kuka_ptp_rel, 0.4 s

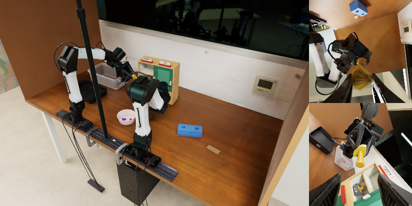R joints 7 88 26 78 -69 -40, 289 -57 259, 24 97 10, 53 -22 82, 58. L joints -8 90 71 -43 72 -106, 302 37 277, -2 -97 -26, 97 -8 22, 30. Camera -598 -742 901, 67 47 -57, 57 -82 -1

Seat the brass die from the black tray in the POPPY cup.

R: PTP_REL {A1 3.17, A2 1.39, A3 1.18, A4 -0.06, A5 3.07, A6 -0.48}
R: GRIP(57.9)
L: PTP_REL {A1 -0.01, A2 0.02, A3 -0.10, A4 0.05, A5 0.25, A6 -0.18}
L: GRIP(0.0)
